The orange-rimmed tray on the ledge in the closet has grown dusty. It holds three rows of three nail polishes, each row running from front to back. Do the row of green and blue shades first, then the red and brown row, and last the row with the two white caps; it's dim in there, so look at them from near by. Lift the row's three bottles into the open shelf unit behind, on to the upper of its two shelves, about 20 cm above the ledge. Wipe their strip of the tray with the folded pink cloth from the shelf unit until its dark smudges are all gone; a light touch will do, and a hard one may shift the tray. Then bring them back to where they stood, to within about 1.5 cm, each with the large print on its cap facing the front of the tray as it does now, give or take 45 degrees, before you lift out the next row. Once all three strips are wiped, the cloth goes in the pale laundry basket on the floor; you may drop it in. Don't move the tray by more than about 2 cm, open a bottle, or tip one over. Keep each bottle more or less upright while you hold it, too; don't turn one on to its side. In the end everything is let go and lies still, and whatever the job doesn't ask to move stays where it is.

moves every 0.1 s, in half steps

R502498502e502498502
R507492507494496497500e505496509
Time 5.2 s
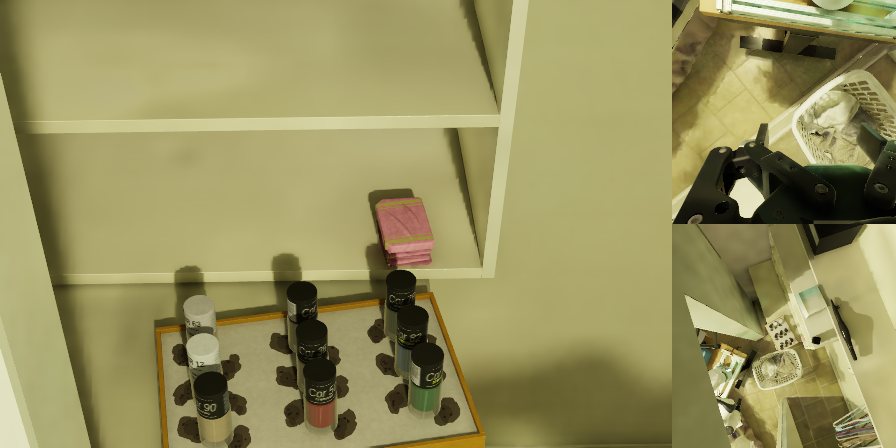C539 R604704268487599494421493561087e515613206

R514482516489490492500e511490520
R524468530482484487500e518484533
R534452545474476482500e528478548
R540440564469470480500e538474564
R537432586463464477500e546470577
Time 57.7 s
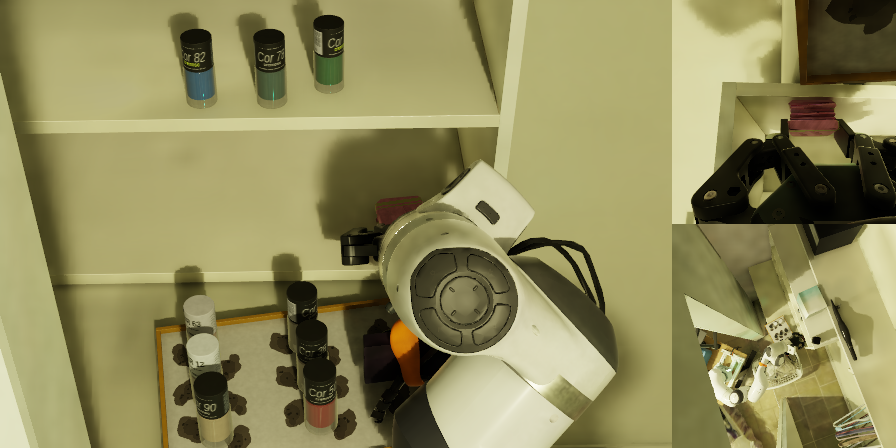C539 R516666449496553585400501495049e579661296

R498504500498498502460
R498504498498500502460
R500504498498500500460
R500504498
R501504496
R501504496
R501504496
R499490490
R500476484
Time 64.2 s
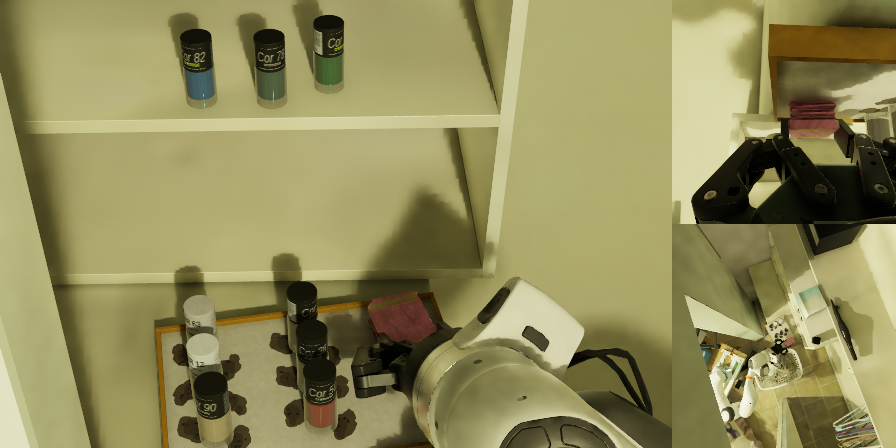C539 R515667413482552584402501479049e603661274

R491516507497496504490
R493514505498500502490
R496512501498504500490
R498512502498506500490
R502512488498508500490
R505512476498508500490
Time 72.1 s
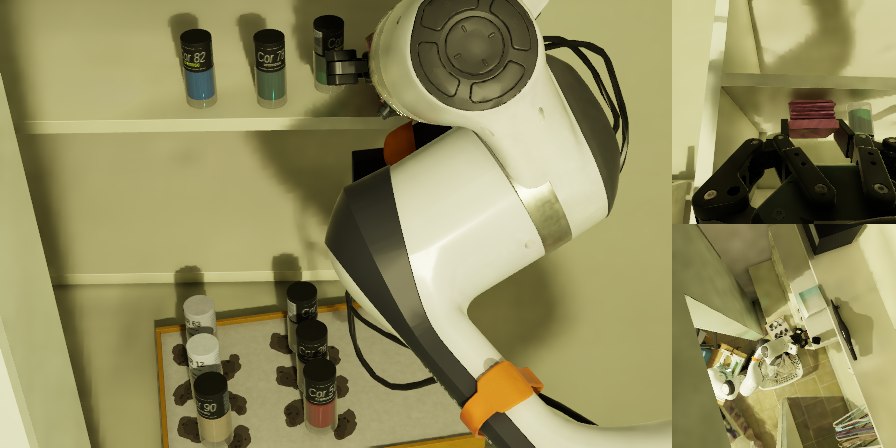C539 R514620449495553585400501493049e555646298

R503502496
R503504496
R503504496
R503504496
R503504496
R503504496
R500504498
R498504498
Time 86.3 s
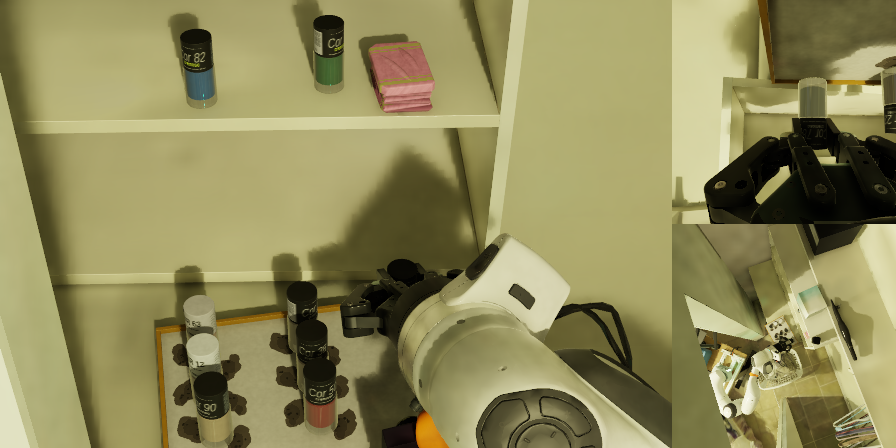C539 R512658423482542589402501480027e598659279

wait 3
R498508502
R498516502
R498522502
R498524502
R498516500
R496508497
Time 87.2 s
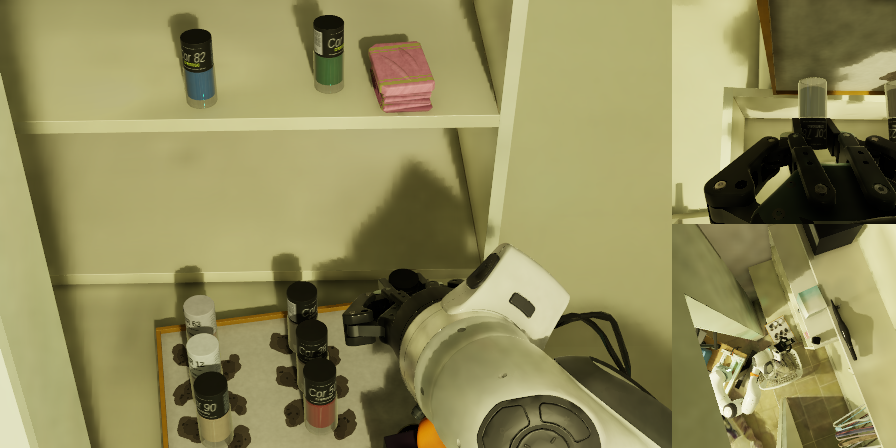C539 R513661424482543589402500480027e598660280

R496504497
R496502497
R496502497502502500520
R496502497502502500520
R496504497502500500520
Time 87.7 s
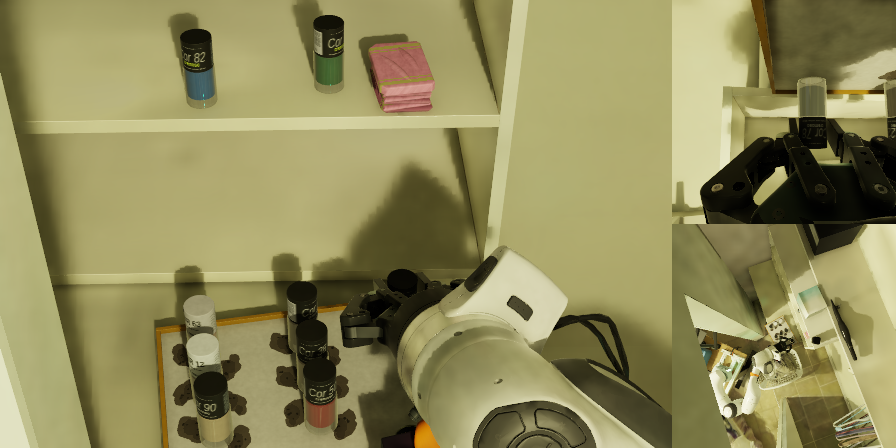C539 R512661424483542589402500481038e598660280

R498504498500500500513
R500504498
R502504498
R502504500
hold
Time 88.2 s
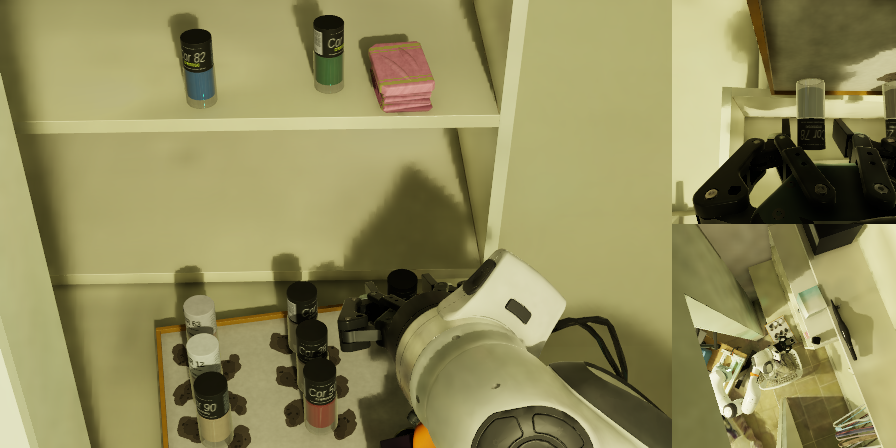C539 R512661423483542589402500481047e598660280

hold
hold
hold
hold
R501484496
R501470494
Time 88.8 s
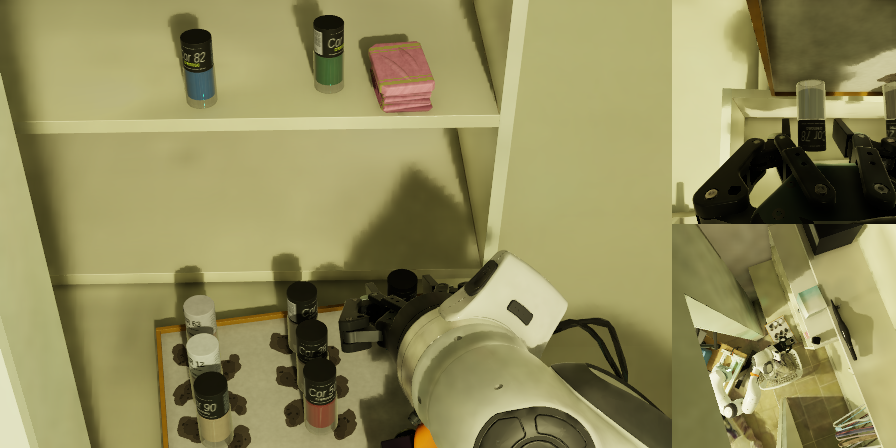C539 R512661423483542589402500481047e598661280

R502442486
R502420482
R490398484
R477384489499496496500
R447386507501494496500
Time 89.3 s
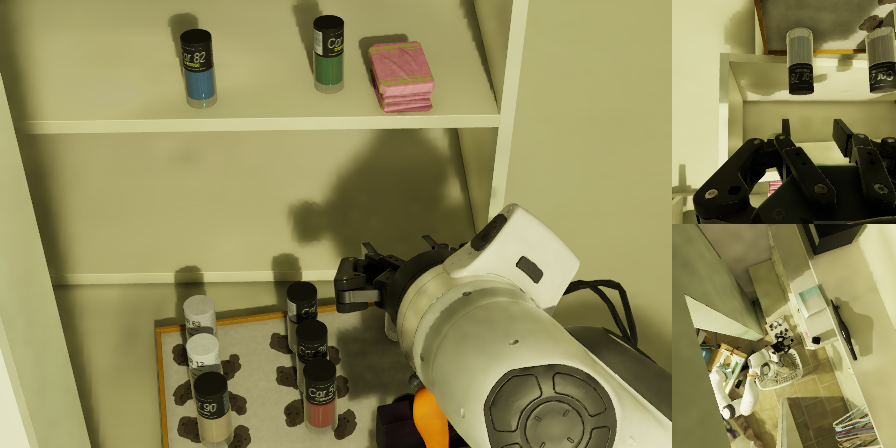C539 R510645420481540590402498480047e596658280

R420394523503494494500
R398404538505494495500
R388408547505494495500
R390408549505494497500
R396408552506494497500
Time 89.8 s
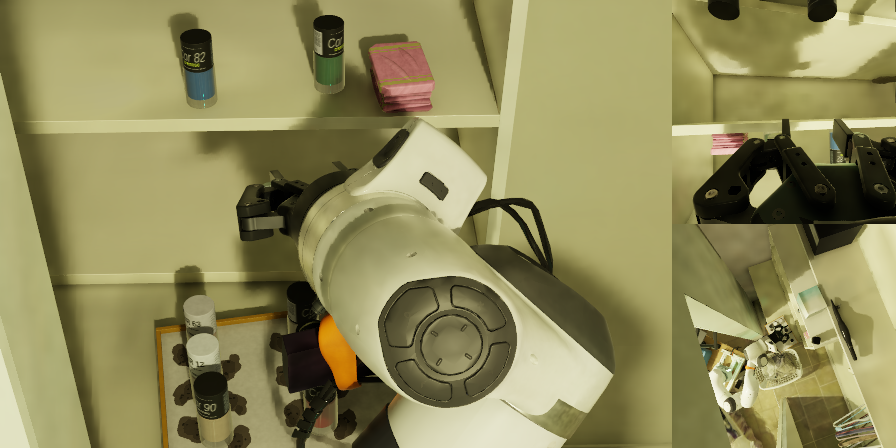C539 R490628423476536590403498475047e583652289

R403410559507494495500
R406412564507494495500
R430432567505496495500
R453450564
R476466559
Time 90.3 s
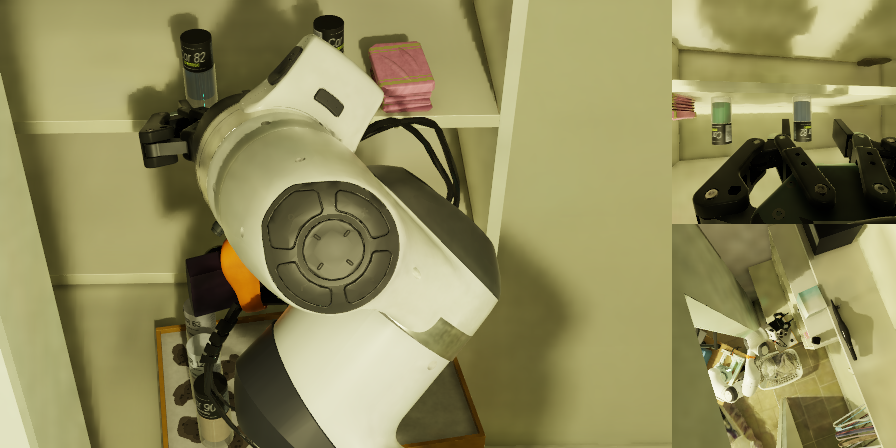C539 R474617432472533590404498471047e565650297

R489474551
R494478544
R495482534
R496484530
R496486528
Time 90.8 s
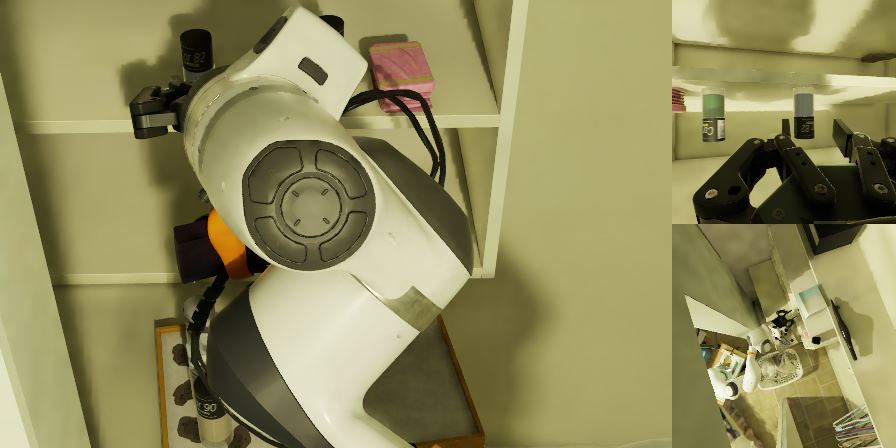C539 R472615437473533591404498472047e558650300

R496488528
R494490529
R495492524
R496492518
R496492514
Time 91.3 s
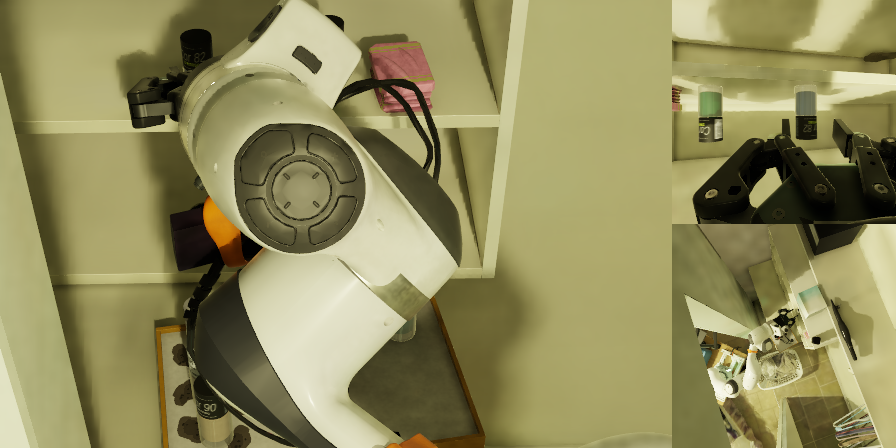C539 R472615440474533591404499473047e554650301

R498492512
R499492510
R499492508
R499494504
R498496502
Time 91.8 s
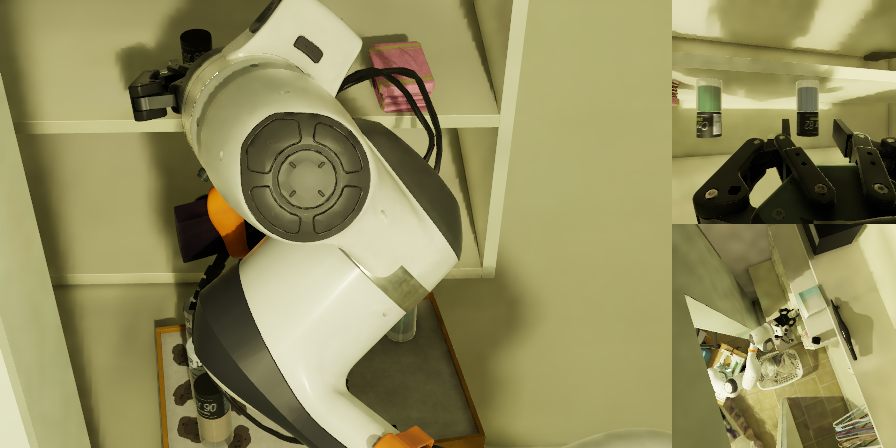C539 R472614441473533591404500472047e552650301

hold
hold
R500506500
R500506500
R500504500
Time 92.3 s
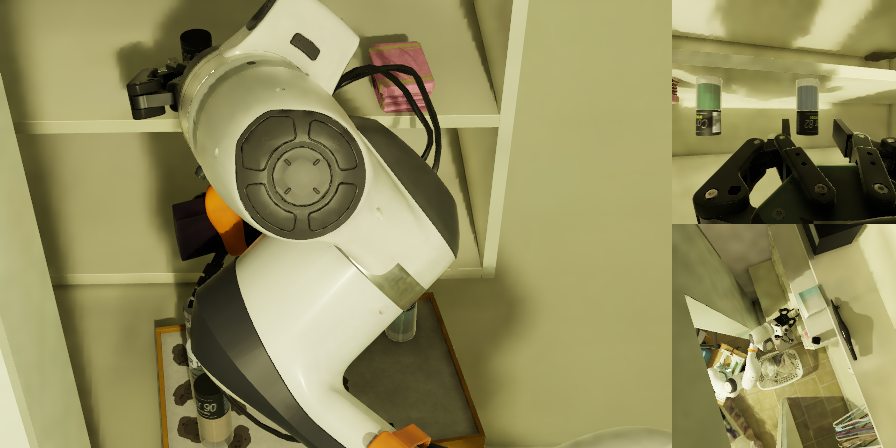C539 R472614441474533591404501472047e551649301

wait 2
R497504510
R493506521
R487508539
R480508554
R478510554
R479512552
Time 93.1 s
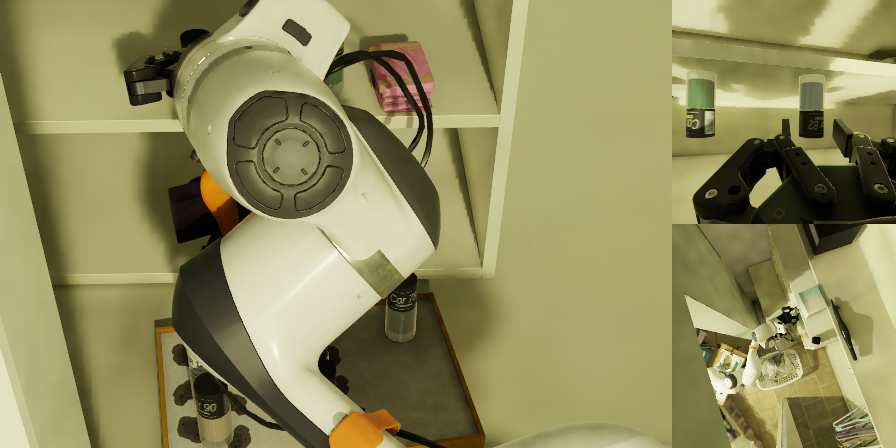C539 R470614447474533591404502472047e544650302

R485512536
R492512525
R498514516
R500514512
R499516510
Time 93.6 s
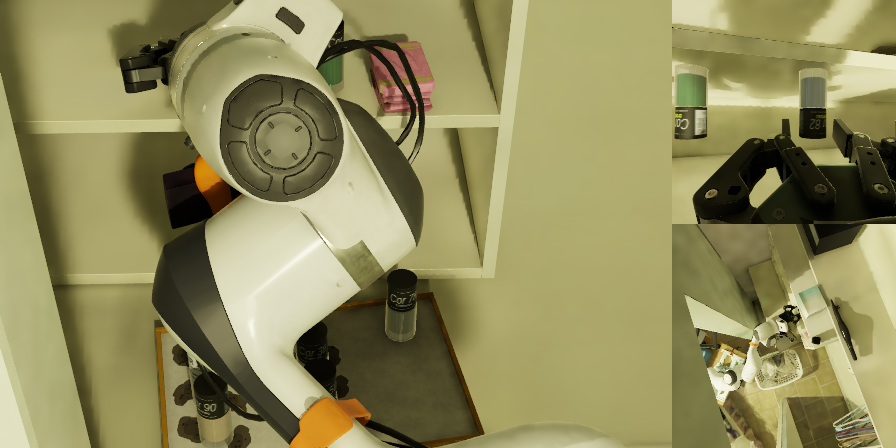C539 R469613450474532591404501472047e537652303

R497518508
R493516505500498502460
R494512503500498502460
R496506501500498502460
R498500500500500500466
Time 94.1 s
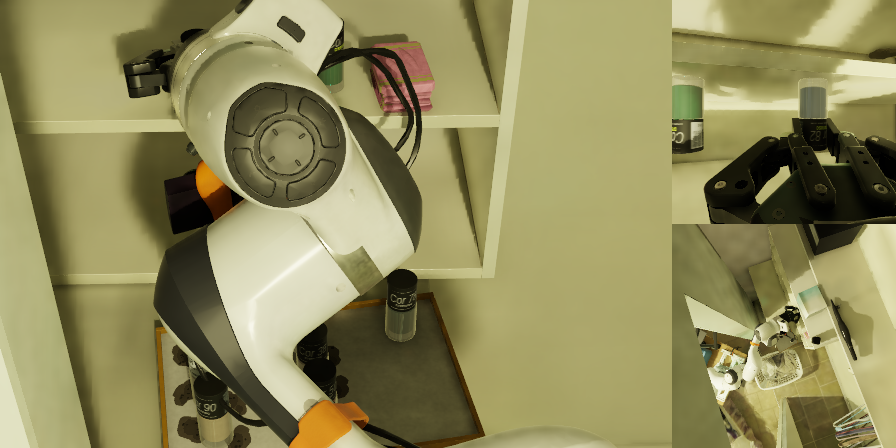C539 R469616451473533591404500471027e536653304

R500498498500500500473
R500498498500500500474
R502498498500500500474
hold
hold
hold
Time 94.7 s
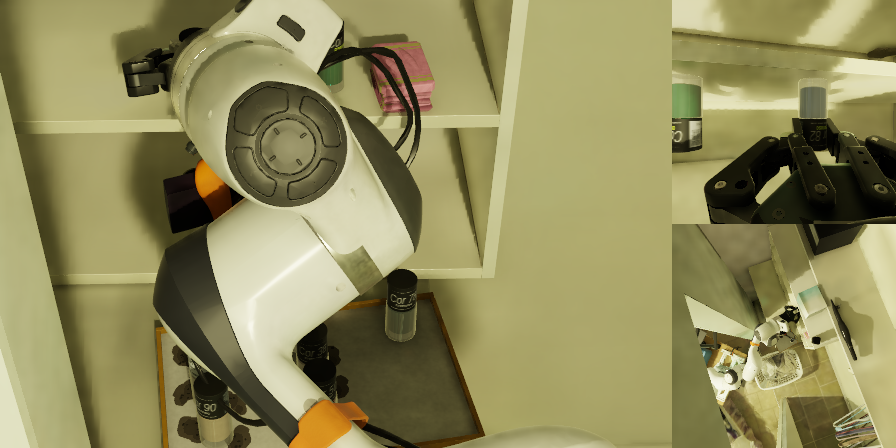C539 R468615451472532591404500471027e537652303

hold
R505486495
R506470487
R513454463
R522444440
R534456418
R538476402496506497490
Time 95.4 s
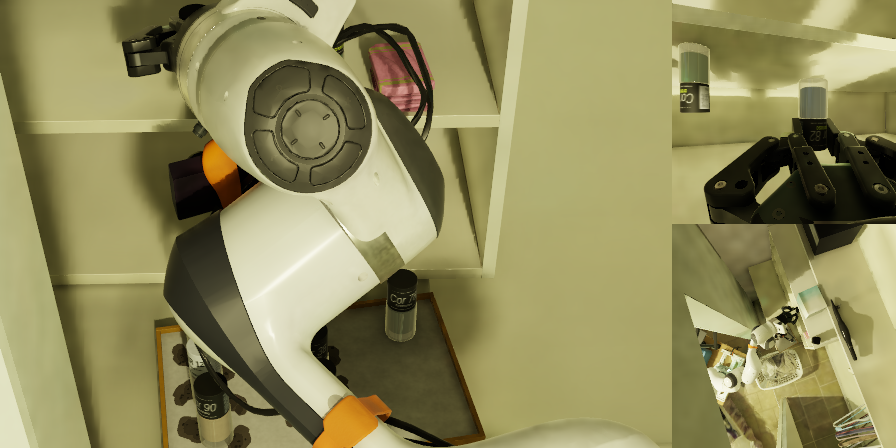C539 R470606444470530591405500469027e543650302

R539500394494506497490
R526518417494506497490
R531536420492506497490
R538544418492508499490
R549544412492508501490
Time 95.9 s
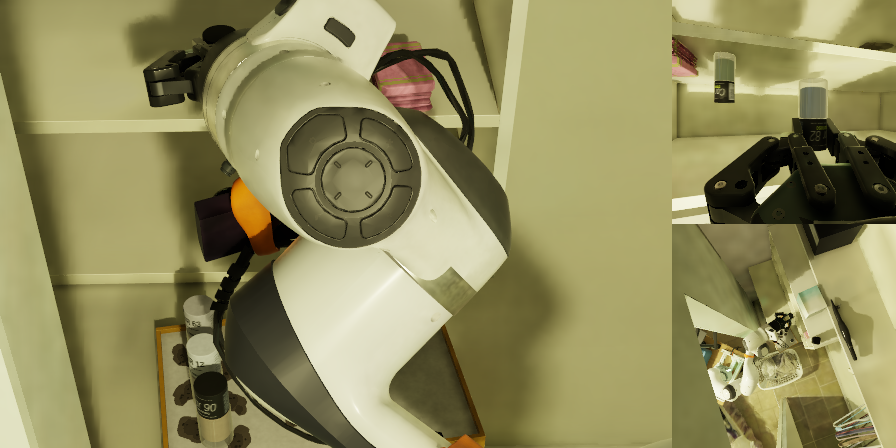C539 R477605431471530591405501470027e562647296

R542538427494508501490
R553546437494508501490
R558556443494510501490
R568564445494510501490
R555554455494510503490
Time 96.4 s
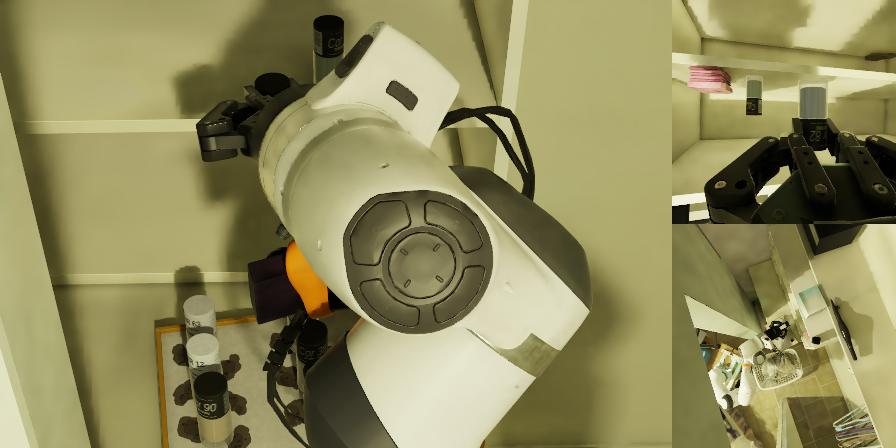C539 R488610421475531592404502473027e578646289

R558554458494510503490
R560556458495510503490
R569560457495510503490
R558550464497510504490
R560550462497510504490
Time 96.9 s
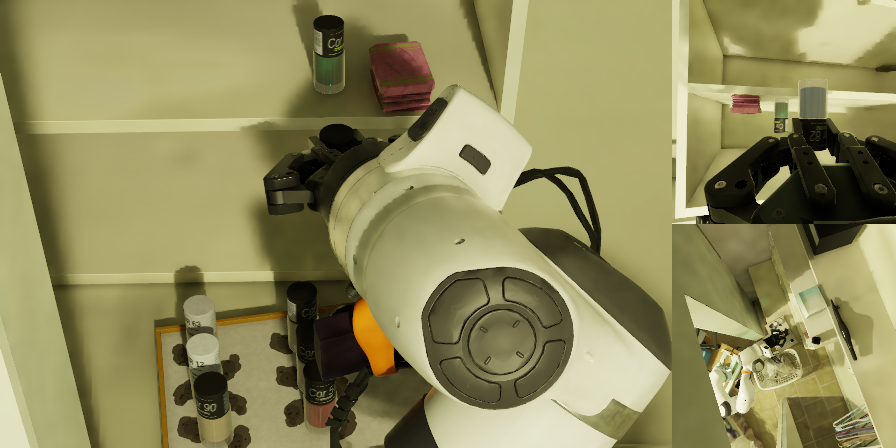C539 R500618416478532592403502476027e589648281

R562552462497510504490
R568558459499510504490
R553548465499508504490
R547560470499508504490
R538572475499506506490
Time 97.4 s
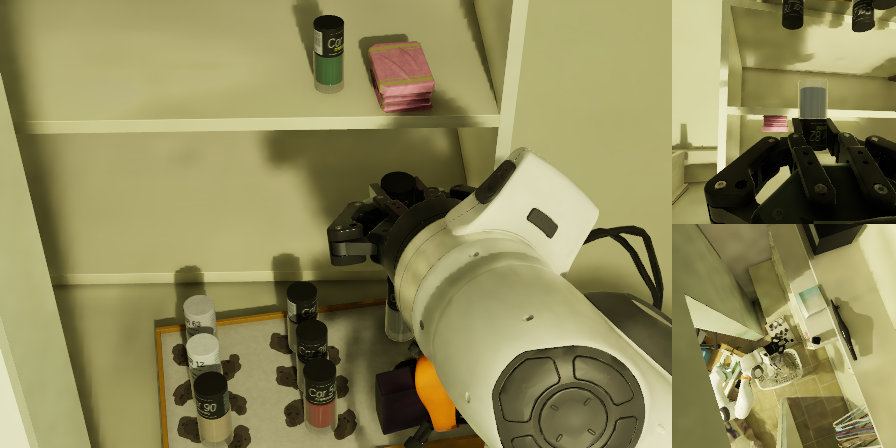C539 R511626411482533593402503480027e598652274

R533582478499506506490
R524596487499504506490
R513602496501504506490
R502596500501502506490
R496586501501502506490
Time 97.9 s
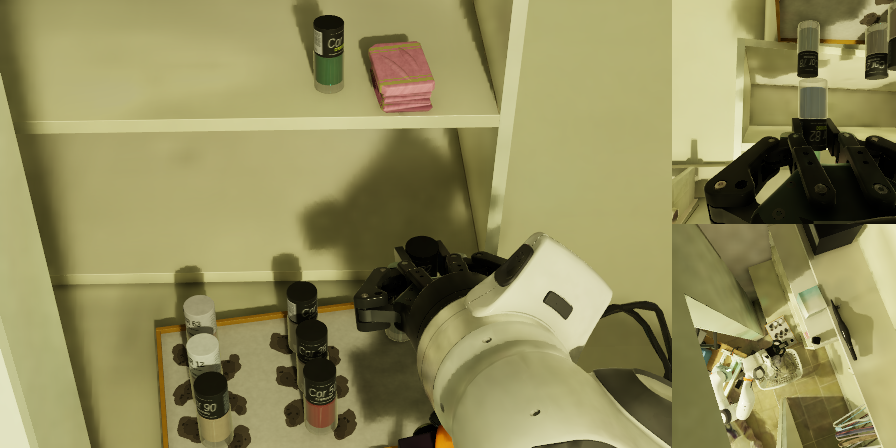C539 R515641411484533593402503482027e603658271

R494572501501500506490
R496558499501500506490
R496550499501502506490
R498542498501502506490
R499532496501502506490
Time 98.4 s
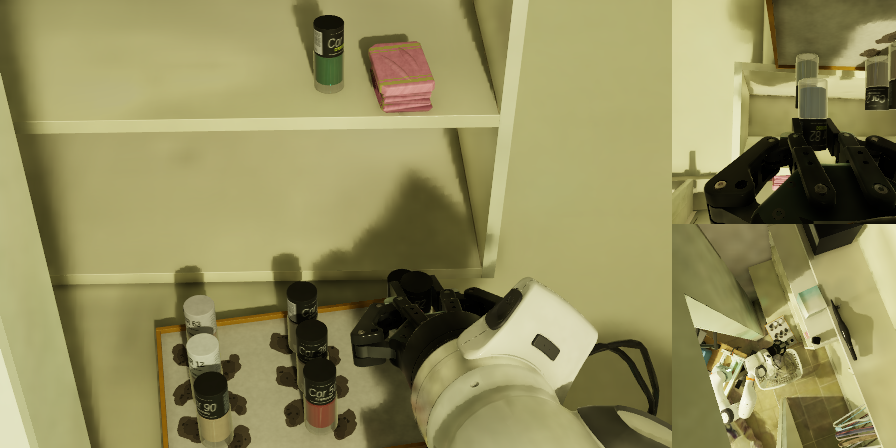C539 R515652412484533593402503482027e605662272

R499528496501502506490
R499526496
R498526498
R498528498
R498528498
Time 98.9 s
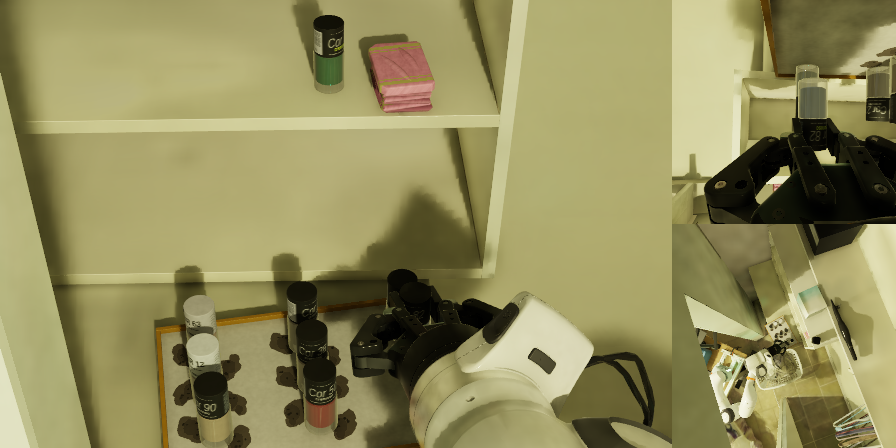C539 R515655412484533593402502482027e605663272

R497522495
R497518495
R497512494
R497510494
R497510494
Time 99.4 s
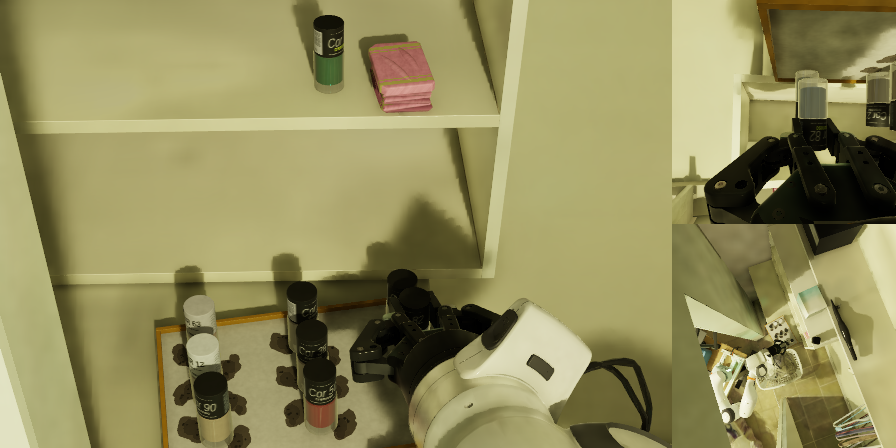C539 R514656412484533593402502482027e605664272

R499510494
R501510496
R503506496
hold
hold
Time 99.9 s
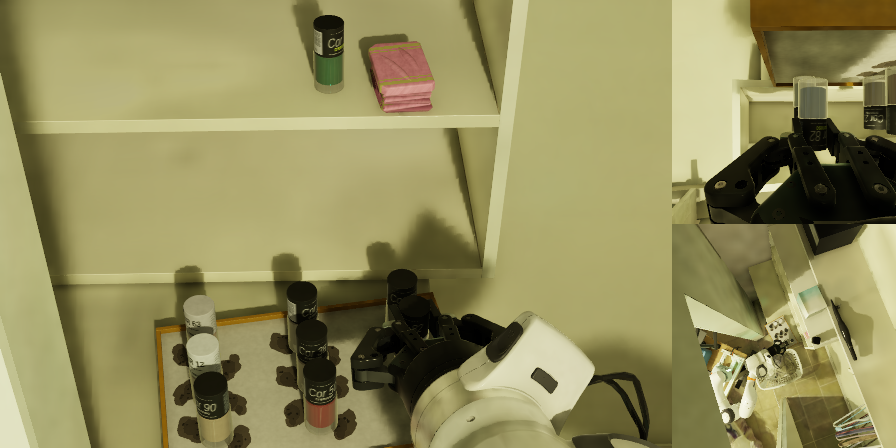C539 R514658412483532593402499482027e606664271

hold
hold
hold
hold
hold
